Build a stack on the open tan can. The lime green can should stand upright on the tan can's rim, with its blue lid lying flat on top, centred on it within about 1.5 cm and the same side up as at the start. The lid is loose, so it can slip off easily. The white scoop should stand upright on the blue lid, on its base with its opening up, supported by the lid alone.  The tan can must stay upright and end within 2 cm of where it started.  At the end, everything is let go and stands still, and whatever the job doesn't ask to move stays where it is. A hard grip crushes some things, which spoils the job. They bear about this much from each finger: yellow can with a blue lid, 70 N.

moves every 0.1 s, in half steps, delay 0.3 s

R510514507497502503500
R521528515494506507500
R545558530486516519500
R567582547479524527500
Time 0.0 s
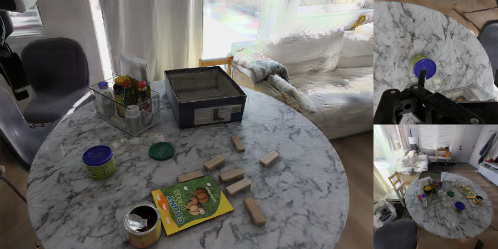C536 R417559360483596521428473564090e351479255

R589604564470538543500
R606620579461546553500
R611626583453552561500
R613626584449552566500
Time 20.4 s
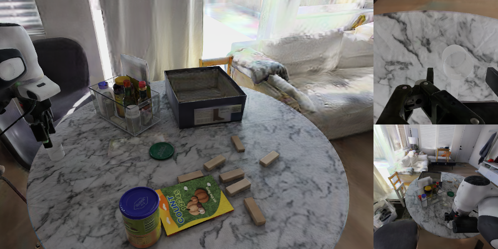C536 R395629402500600498470502595073e376485318

R503536511
R502522513
R502514515
R502512515
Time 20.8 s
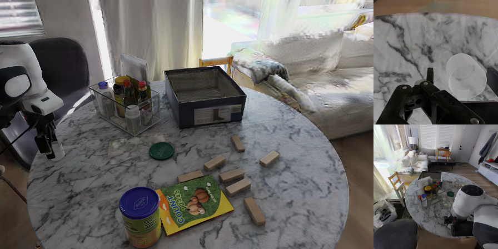C536 R395638401500600497470503595073e377488324

R500512513506500500460
R502514509504500499460
R501512504502500501460
R499506502502500501460
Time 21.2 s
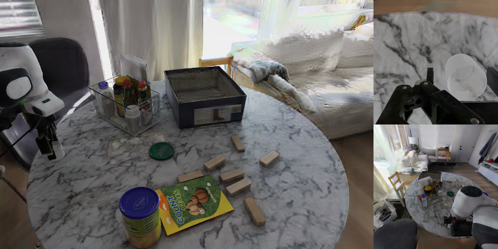C536 R395639401500600498470502595071e378489325

R499502502500500500460
R500500500500500500460
R501500498500500500460
R501500498500500500460
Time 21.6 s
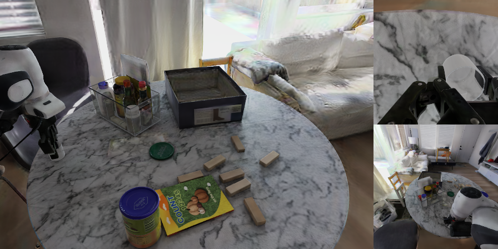C536 R395641402500600500470500595047e378490326

R509486490
R517472484
R536440469
R552410453
R569376431
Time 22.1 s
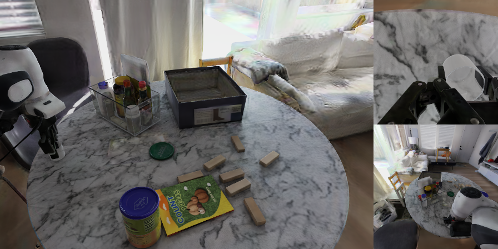C536 R396641402500600500470500595047e378490325

R579352411
R588348395499502504490
R589352385498506506490
R591370377500510506490
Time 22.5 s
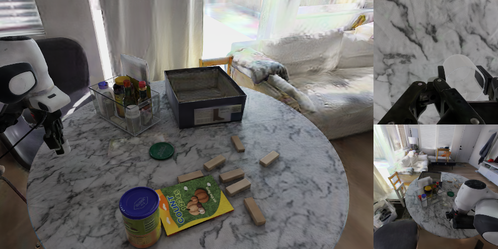C536 R406630399502600500472500596047e378485317

R593388375500512506490
R597410372502514507490
R600426373502516507490
R603446372502516507490
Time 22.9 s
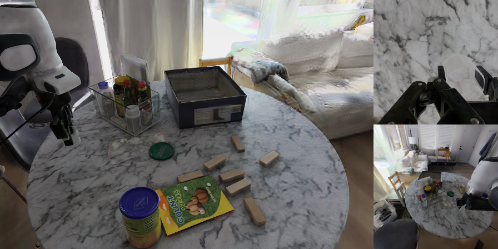C536 R422613387503600499477501597047e376478302

R607460373502516507490
R608474376502516507490
R610484376500516506490
R611490381500514506490
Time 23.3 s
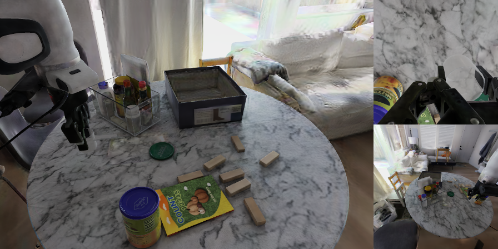C536 R443603368503600500490501599047e375476291

R615490386500512506490
R608494403500508506490
R598496415500506506490
R573500443502502509490
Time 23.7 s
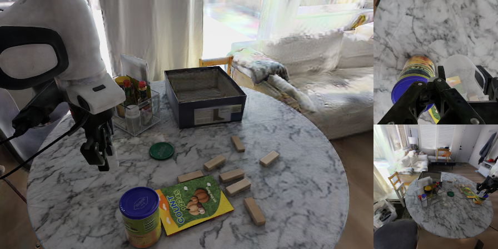C536 R460602351503600500500500600047e377476288

R551500461502500509490
R526498483504498507490
R509496497504496507490
R497494503504494507490
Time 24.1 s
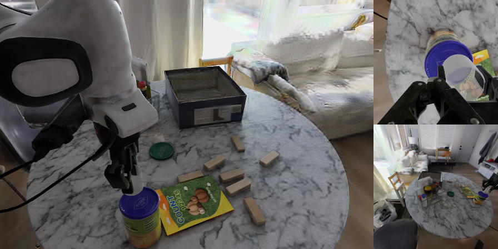C536 R476602336503600498506501600047e382477289

R493494504504494507490
R493494504504494507490
R491494503504496507490
R493494502503496505490
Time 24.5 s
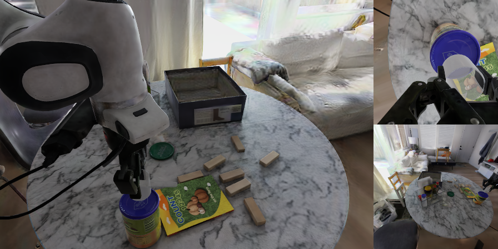C536 R478602336503600498506502600047e384477290

R496494501
R498496501
hold
hold
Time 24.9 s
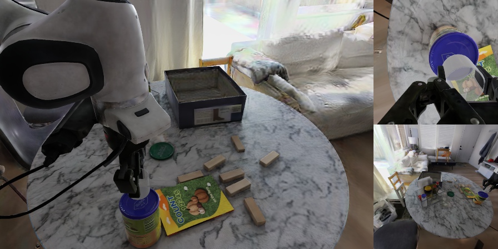C536 R478602336501600499505501600047e384477290

hold
hold
R500518500
R499536502
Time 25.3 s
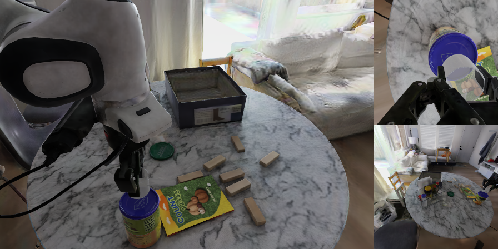C536 R477601336500600500504500600047e384477291

R499546502
R501552502
R504548501
R506542502
R506528502
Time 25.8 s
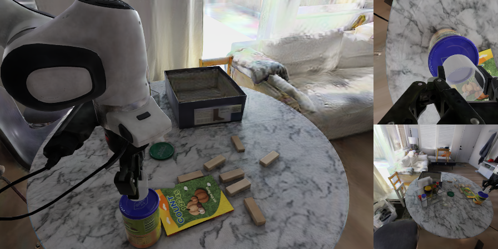C536 R477604336499600499504501600047e385478292

R506518502
R506512502
R504508501
R504508501503500497524
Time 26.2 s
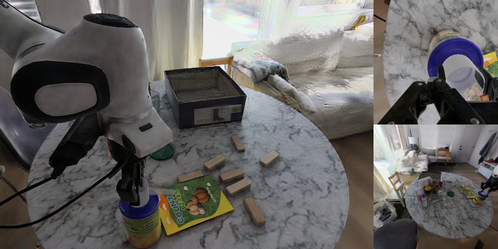C536 R477609336498600499504501600047e387479294

R502508499503500497524
R501508498501500498524
R501506498501500498516
R500502500500500500507
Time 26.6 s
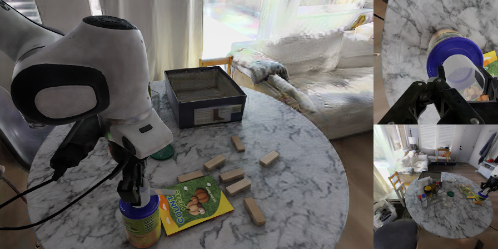C536 R477609337499600500504500600051e387479295

hold
hold
hold
R500484500
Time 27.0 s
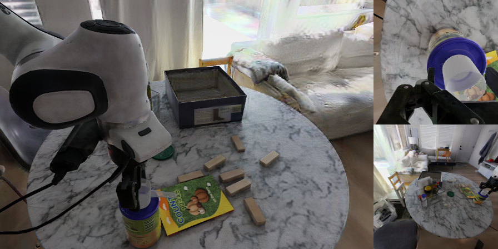C536 R477610336500600500504500600071e388479295

R500468500
R500438500
R498410499
R495390496
R494382492
R493400488
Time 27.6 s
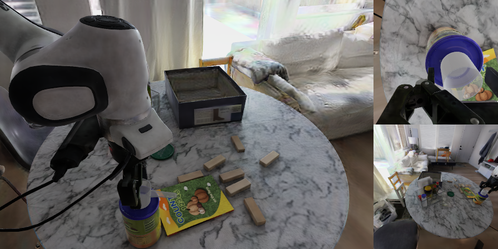C536 R478608337500600501504499600071e387478294

R492422483494502500500
R492452483494504500500
R494474484491504502500
R494486484491506502500
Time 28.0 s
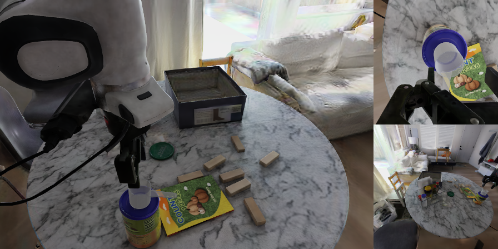C536 R478594339500600503502497600071e382476288

R496488484491506502500
R498488485492506500500
R498488487492506500500
R499488489494504500500
